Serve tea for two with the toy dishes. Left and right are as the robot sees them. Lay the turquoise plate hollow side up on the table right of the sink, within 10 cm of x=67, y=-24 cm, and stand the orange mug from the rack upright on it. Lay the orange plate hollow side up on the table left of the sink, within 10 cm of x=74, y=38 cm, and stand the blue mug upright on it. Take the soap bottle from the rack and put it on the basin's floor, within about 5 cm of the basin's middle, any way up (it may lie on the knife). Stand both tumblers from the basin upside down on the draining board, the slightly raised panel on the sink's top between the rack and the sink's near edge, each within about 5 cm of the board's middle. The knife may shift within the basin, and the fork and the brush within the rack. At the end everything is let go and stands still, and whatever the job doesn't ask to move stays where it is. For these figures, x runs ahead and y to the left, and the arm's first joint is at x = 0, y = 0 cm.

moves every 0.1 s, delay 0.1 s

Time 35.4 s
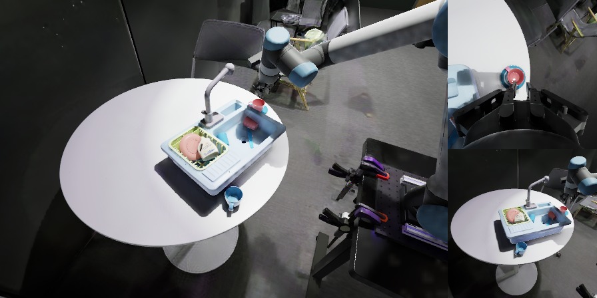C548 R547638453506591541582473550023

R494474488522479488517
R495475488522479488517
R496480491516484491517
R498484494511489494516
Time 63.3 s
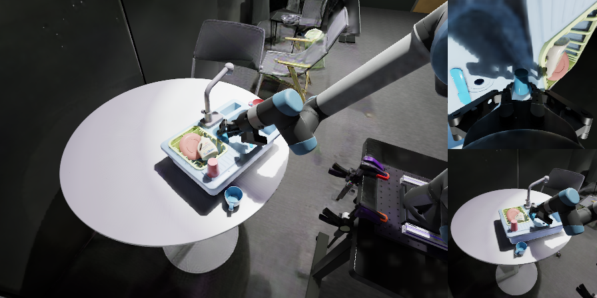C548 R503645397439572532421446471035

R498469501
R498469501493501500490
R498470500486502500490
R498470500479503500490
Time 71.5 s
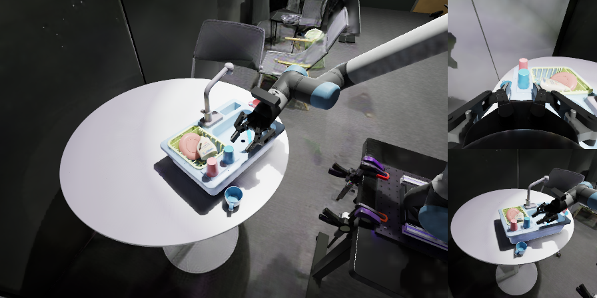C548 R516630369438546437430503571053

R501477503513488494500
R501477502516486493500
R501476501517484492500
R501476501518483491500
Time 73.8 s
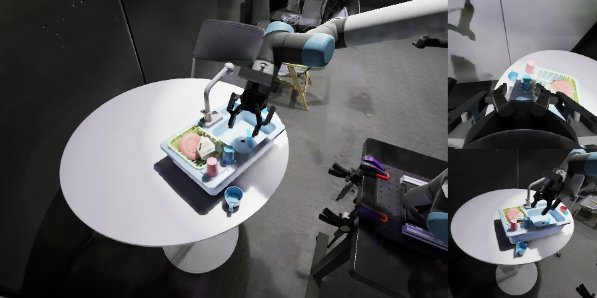C548 R516617370466573441412497547066

R485523503515482492500
R479530504520475489500
R473536505525468486500
R467538507529463484500
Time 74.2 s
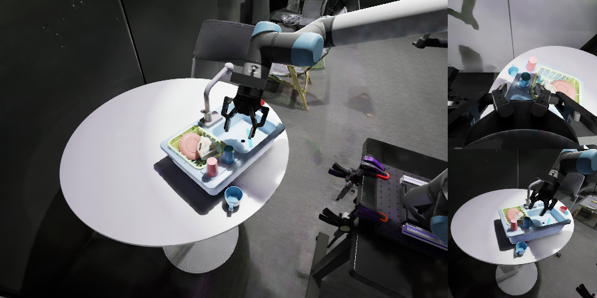C548 R514620370475579444408497538066

R462538507532458483500
R458536507534456483500
R455531506534455483500
R453526504533456483500
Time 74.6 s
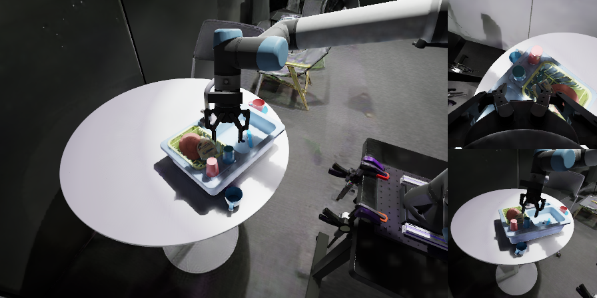C548 R505630372504594465400506504066

R453520502531458484500
R456515500528463486500
R462510498523469488500
R471507497517477491500
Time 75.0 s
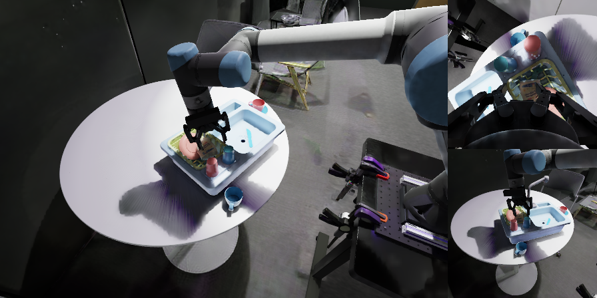C548 R494634373523597496406521473066

R481505498511485494500
R489505499507491496500
R495504499504495498500
R498504500502497499500
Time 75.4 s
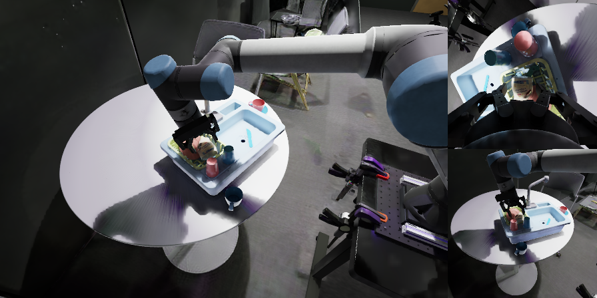C548 R488635372528595511412530462066

R499504500
R500504500
R500504500
R500504500
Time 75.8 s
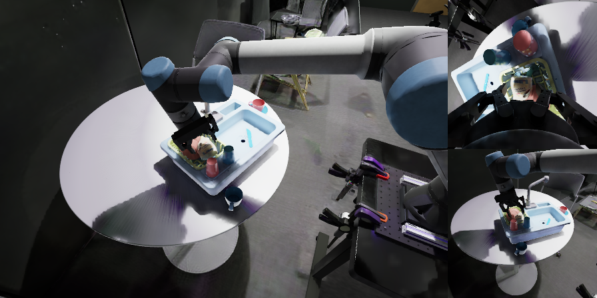C548 R487635372528595513413531461066

R500503500
R501502500
hold
hold
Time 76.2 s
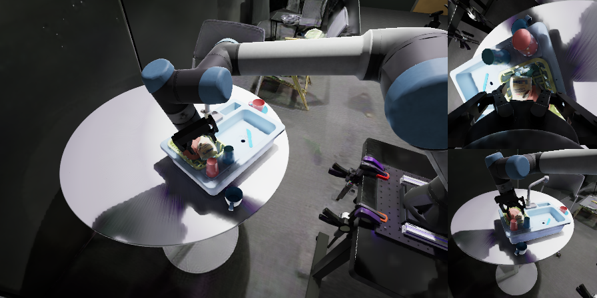C548 R487636372529595513414531461066

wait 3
R499498500
R499498500
R499498500
R501501502
R502504503499500501500
R504507505
R504507505
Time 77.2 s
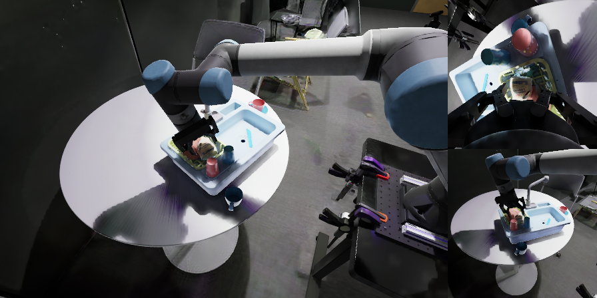C548 R488637372529595512413531461066

R504508504
R504508503
R503507503
R503507502
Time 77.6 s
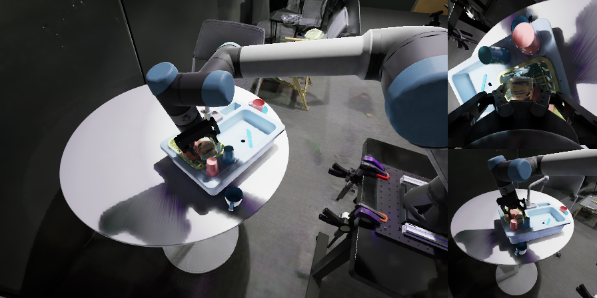C548 R489639373528595512413530461066

R503506502
R502505502
R502505501
R502504501
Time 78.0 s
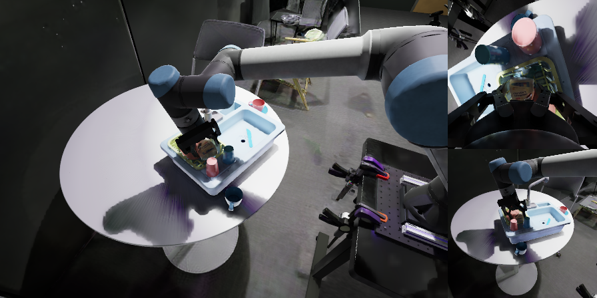C548 R489641373528595512413530461066

R502504501
R502504501
R502503502
R502503502
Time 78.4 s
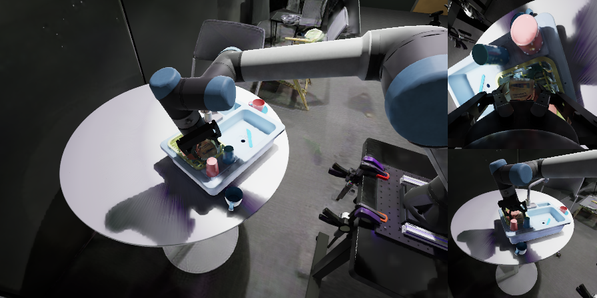C548 R490642373528595512413530461066

R501502502
R501502501
R501502501
R502503501
